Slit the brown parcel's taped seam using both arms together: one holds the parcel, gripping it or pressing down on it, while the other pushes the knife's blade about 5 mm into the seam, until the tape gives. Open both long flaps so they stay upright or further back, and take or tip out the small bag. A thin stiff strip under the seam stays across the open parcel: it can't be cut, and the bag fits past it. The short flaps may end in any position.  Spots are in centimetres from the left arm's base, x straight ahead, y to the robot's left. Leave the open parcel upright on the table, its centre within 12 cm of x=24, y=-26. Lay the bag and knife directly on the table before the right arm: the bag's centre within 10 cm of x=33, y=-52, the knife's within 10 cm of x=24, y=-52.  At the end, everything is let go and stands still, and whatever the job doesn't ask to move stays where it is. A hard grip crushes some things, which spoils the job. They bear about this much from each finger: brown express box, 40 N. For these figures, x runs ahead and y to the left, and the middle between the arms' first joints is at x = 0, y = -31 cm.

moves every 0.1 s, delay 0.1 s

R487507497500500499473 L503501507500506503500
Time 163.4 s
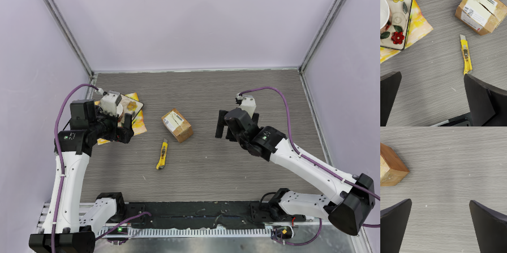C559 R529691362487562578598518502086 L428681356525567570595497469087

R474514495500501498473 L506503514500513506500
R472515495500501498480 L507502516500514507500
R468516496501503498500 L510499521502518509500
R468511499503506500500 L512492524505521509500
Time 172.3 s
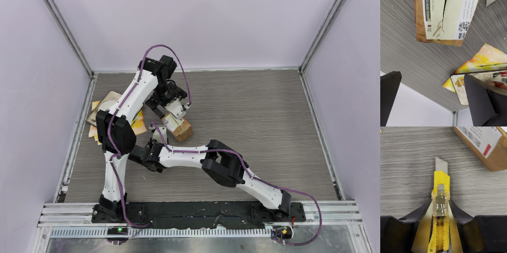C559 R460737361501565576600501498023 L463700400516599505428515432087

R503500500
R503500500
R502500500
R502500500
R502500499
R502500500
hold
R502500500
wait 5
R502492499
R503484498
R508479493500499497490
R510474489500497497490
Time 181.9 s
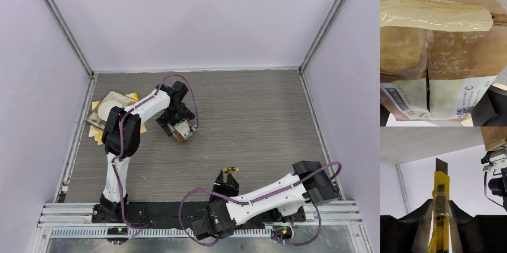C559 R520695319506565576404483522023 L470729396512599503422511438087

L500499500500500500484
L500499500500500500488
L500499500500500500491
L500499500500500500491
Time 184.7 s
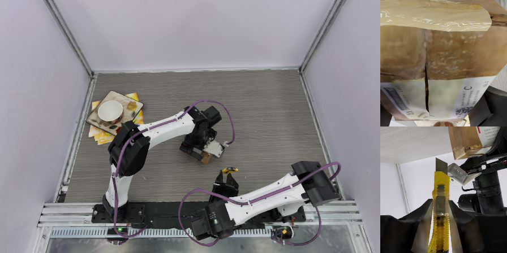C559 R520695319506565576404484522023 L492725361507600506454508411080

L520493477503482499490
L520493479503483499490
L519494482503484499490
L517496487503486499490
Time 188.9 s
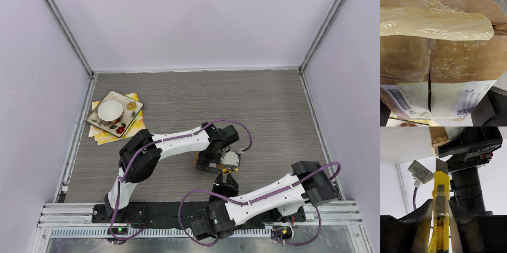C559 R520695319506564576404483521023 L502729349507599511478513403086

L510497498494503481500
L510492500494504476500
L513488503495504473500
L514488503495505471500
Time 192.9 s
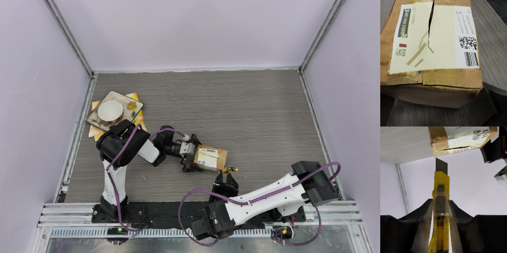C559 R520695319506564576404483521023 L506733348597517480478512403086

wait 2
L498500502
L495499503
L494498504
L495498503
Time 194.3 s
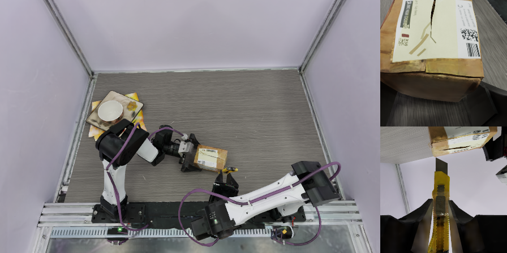C559 R520695319506564576404483521023 L504734348596518480478510403086

L501496502
L501497502
L501498502
L501498501
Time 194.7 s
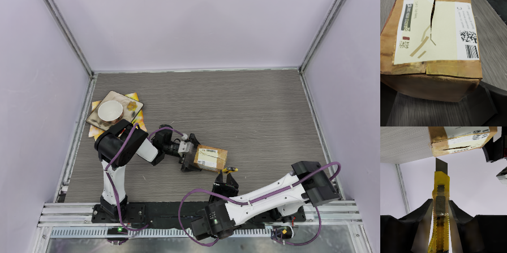C559 R520695319506564576404483521023 L504733348596518480478511403086

L501498502
L501498501
L501499501
L501499501
L501499501
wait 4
R493498513 L501499501500500500485
R486496526498500499490 L500499501500500500485
R484496528 L500500500500500500488
R478494532498499500490 L500500500500500500492
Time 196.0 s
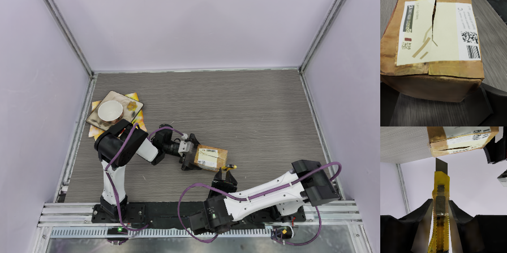C559 R519695324510566575404485525023 L504733349597517480478511403080

R476494529498496499490 L500500500500500500492
R475494529498496499490 L500500500500500500491
R478497528499496499490
R480501523500496499490
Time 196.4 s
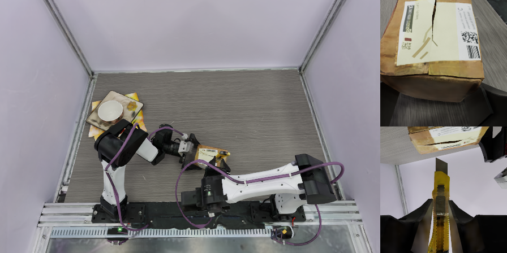C559 R514693333510567573404486526023 L504733349597517480478511403080

R483503518500496499490
R485503514500497500490
R487502512
R488502511
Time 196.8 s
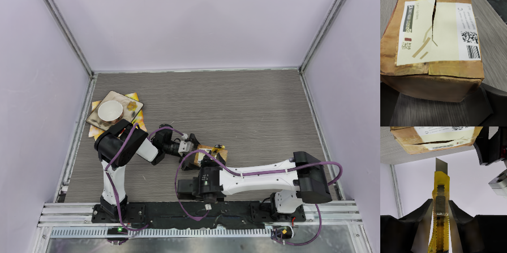C559 R511694338510568573404488524023 L504733349597517480478511403080

R490503510
R490504511
R491504510
R492504508
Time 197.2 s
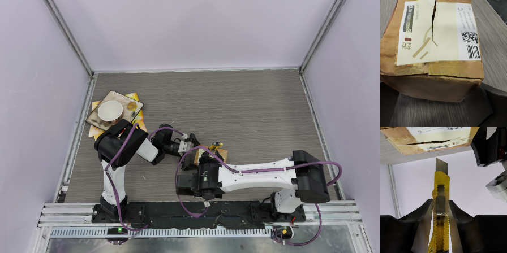C559 R510695340509568573404488524023 L504733349597517480478511403080

R493503506
R494503503
R496503503
R496502502
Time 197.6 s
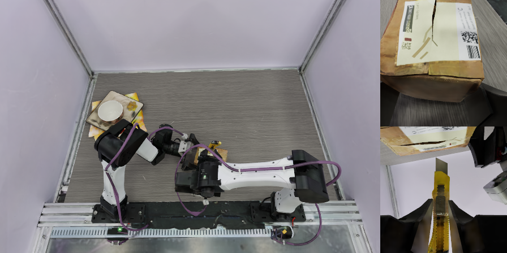C559 R509695341509568573403488523023 L504733349597517480478511403080

R497502502
R498502502
R498502502
hold
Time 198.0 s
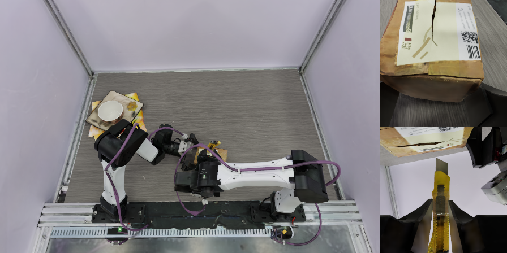C559 R508695342508568573403487523023 L504733349597517480478511403080

hold
hold
hold
hold
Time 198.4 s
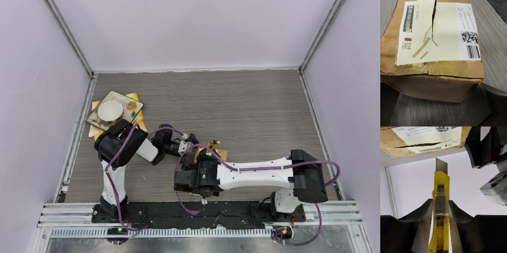C559 R508696342508568573403487523023 L504733349597517480478511403080

R502501499
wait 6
R501502499
R502505499
R502507499
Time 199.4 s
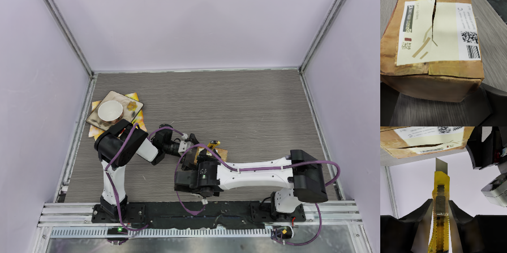C559 R509697342509568573403488523023 L504733349597517480478511403080

R502508499
R500507499
R500507499
R499504499
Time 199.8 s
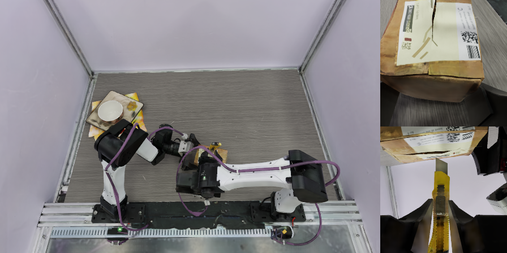C559 R510700341510568573403490523023 L504733349597517480478511403080

R498501499500500503490
R497499499501500503490
R497498499501500503490
R498498499
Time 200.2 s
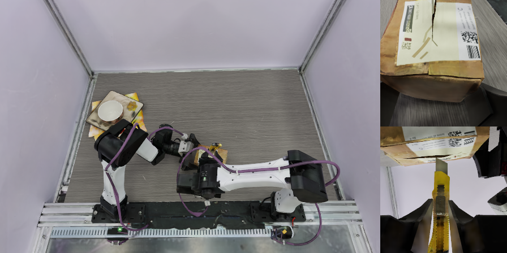C559 R510700342510568573403490523023 L504733349597517480478511403080

R498498499
R498498499
R498498499
R499498499
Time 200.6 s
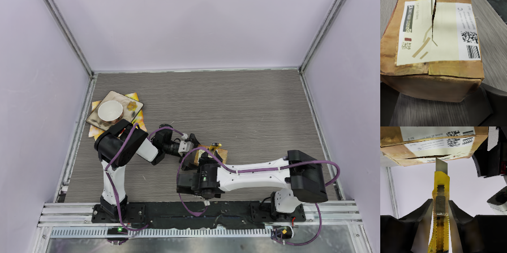C559 R510700342509567573403489523023 L504733349597517480478511403080

hold
hold
hold
hold
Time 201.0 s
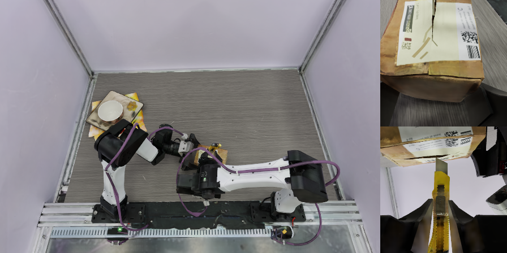C559 R510700341509567573403488523023 L504733349597517480478511403080

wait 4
R500501499
R500502499
R500504499
R500505500
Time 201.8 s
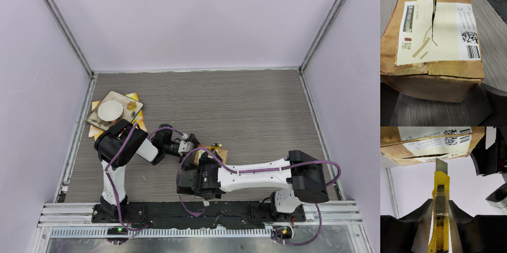C559 R510700341508567573403487522023 L504733349597517480478511403080

R500506501
R499506501
R499507502
R499507502
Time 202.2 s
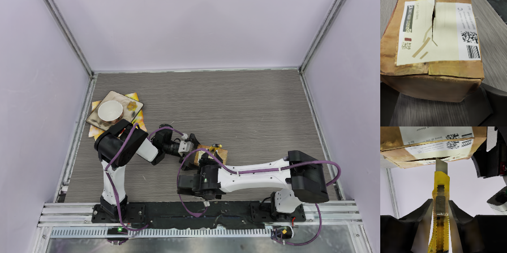C559 R510701341508567573403487522023 L504733349597517480478511403080

R499508502
R499508503
R499509503
R500510503
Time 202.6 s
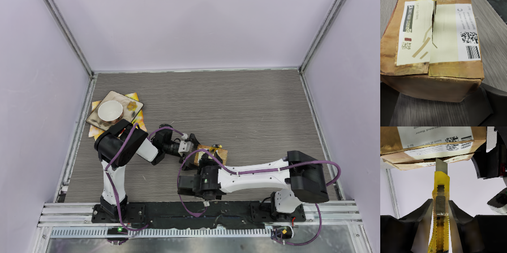C559 R510702341507567574404486522023 L504733349596517480478511403080

R500509502
R499508502
R499507502
R499506502
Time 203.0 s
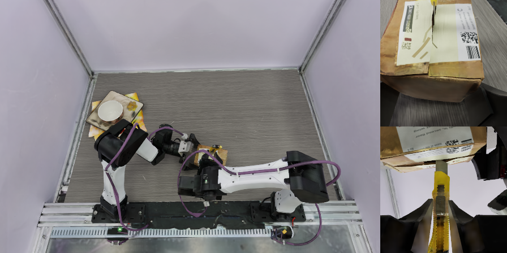C559 R510703341507566574404485522023 L504733349596517480478511403080

R500506502498500498490
R500506501498500498490
R499506501498500498490
R500506501
R500505500
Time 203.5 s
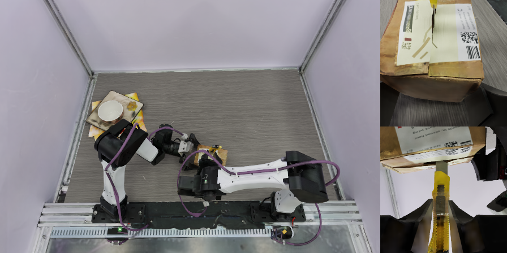C559 R510703342507566575403486522023 L504733349596517480478511403080

R500503500
R500503500
R500503500
R501502501
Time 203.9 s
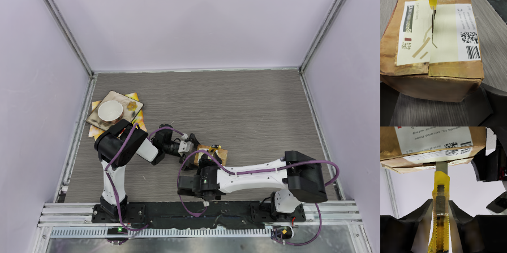C559 R510703342507566575403486522023 L504733349596517480478511403080

R501501503
R502500505
R502499506
R502496505
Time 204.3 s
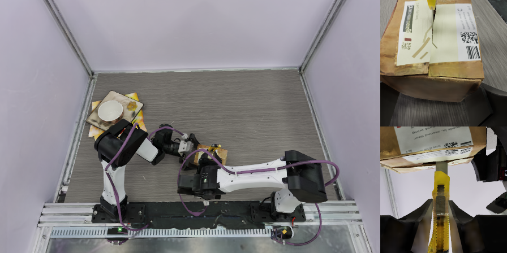C559 R510703343508566575403487522023 L504733349597518481479511403080

R502493503
R502490502 L500500498
R502486501 L500500498
R502483502 L500500498
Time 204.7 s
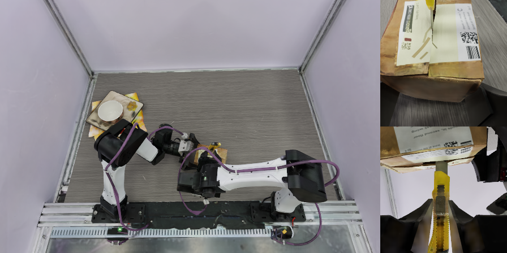C559 R509703343508568573403488522023 L504733349597518481479510403080

R502480502 L500500498
R502477502 L500500498
R502475503 L500500498
R502476503503499501490 L500501498
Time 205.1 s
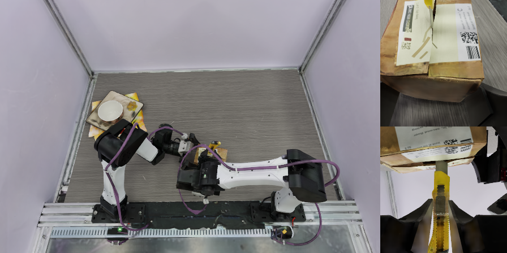C559 R509702343509570571403489523023 L504732349597517481479512403080

R502478503503500502490 L500501498
R503479503504500502490 L500501498
R503479503504500502490 L500501498
R502479503504500502490 L500501498
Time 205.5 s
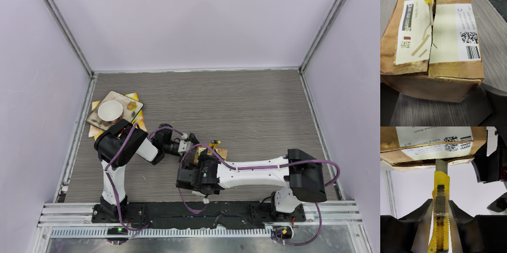C559 R509702344509570571403490523023 L504732349597517481479512403080

R503479503504500502490
R503481502504500502490
R502486502504500501490
R501493502503500500490
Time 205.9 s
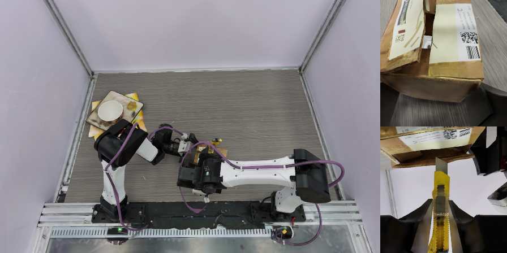C559 R510697344507569572403487522023 L504732349597517480478512403080

R499498501
R498501500
R498502500
R498503500
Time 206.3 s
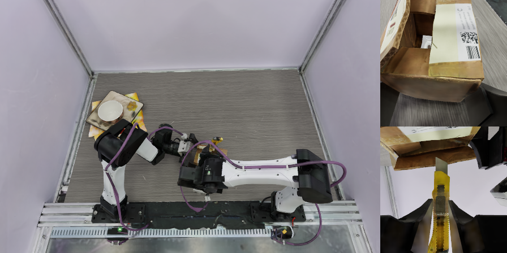C559 R511696344508568573403487522023 L504732349597517480478512403080

R498503499
R498503499
R499503499
R498503499
R499503499
R499502499
R499502499
hold
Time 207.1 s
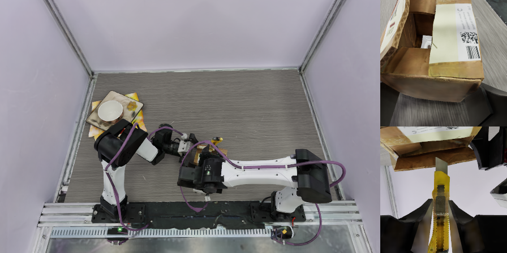C559 R511697344508568573403488522023 L504732349597517480478512403080

hold
R501501505
R503500511500501501490
R505498516
R507497520
R508496520
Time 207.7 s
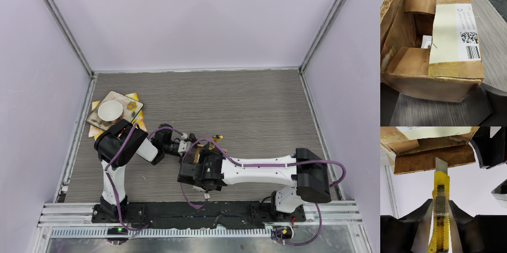C559 R511696348509567573404487524023 L504733349597517481479512403080

R509495519
R507496512
R505498506
R497503490497499494490
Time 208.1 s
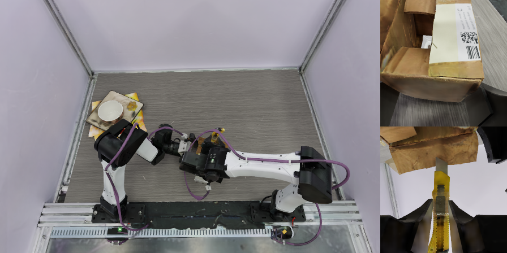C559 R513695353510567574404487524023 L504733349597517481479512403080

R493508478495500488490
R494508480495500488490
R496512481496501489490
R505513485497503490490
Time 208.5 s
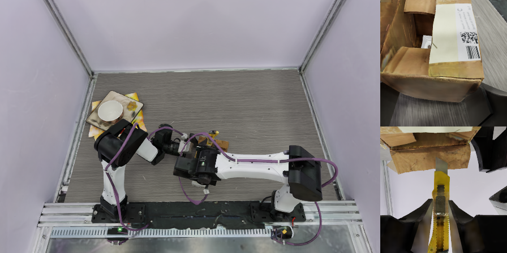C559 R509697349515568572403498522023 L504733349597517481479512403080

R506515490498503492490
R504516493498502494490
R505515496499502497490
R505510497
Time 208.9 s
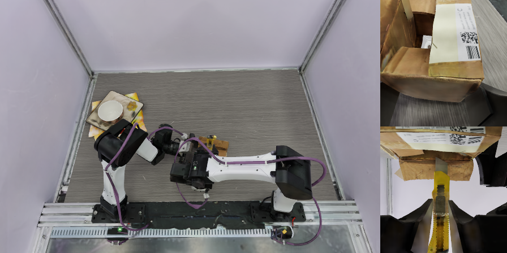C559 R509701348521568571403505524023 L504733349597517481479512403080

R505512497
R505513497499501498490
R506515497
R506515498499501497490
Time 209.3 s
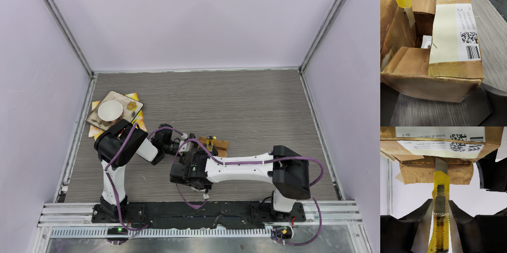C559 R509703348521568570403505524023 L504733349597517481479512403080

R505515498499501497490
R505513498
R505510498
R506507498
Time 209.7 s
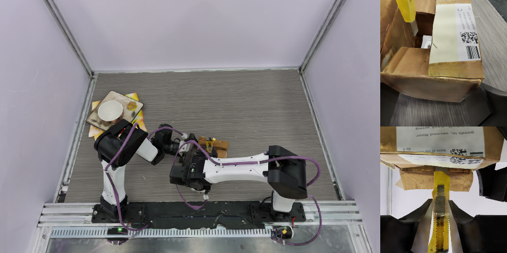C559 R509706348522568570403507524023 L504733349597517481479512403080

R506505498
R506505498
R506505498
R506504498
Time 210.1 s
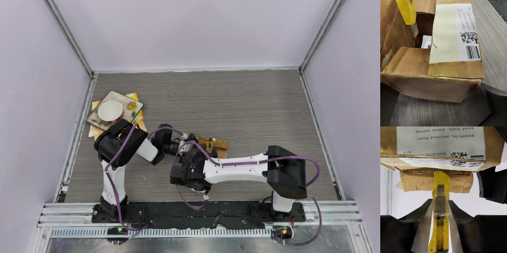C559 R510707348523568570403507524023 L504733349597517481479512403080

R504503498
R502501499
hold
R505500498
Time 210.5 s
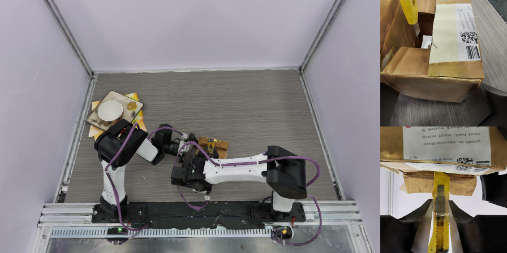C559 R511707348524567570403508525023 L504733349597517481479512403080

R509501497
R513500496
R513497496
R508489497500500503490
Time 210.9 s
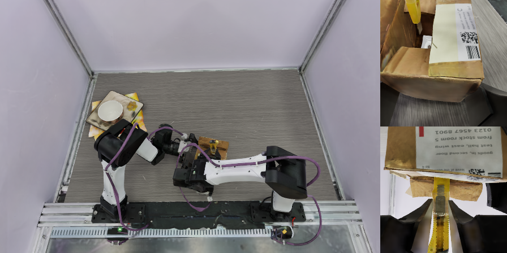C559 R513709347525567570404510525023 L504733349597517480478512403080

R507484497
R506482497
R506481496
R506478496
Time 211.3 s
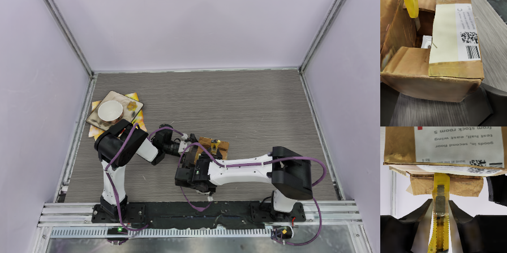C559 R514707347523568570404507525023 L505733349596517480478512403080

R506476496
R505480496
R504484497
R504488497
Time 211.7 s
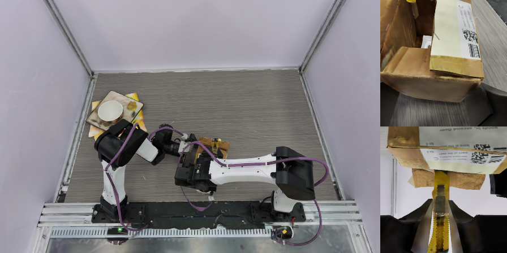C559 R514704346524567570404508526023 L505733348596517480478512403080

R503489498
R503489498
R503489498
R503491498
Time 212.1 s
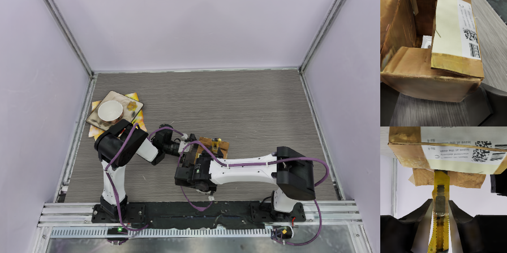C559 R514703346524567570404508526023 L505733348596517480478512403080

R502494498
R500498499
R497501499
R496501500
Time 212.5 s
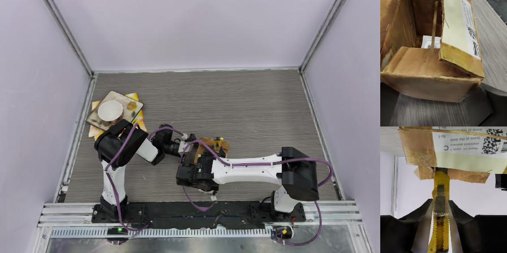C559 R516701346525567570404510525023 L505733348596517480478512403080

R496502500
R496501500
R496501501
R496501501
R497501501
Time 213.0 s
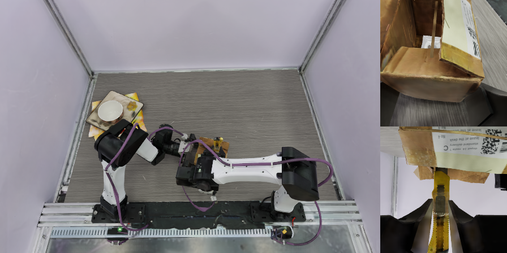C559 R516701345525568569404509525023 L505733348596517480478512403080

R497501501
R498501501
hold
R504497499
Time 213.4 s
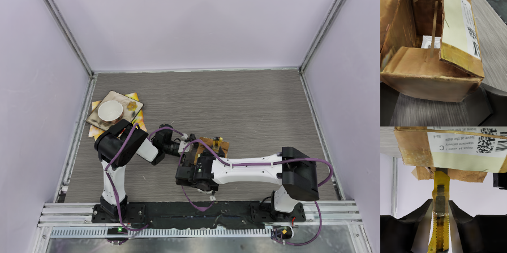C559 R515701346524568569404508525023 L505733348596517480478512403080

R509492497
R514490496
R519487494
R525489493
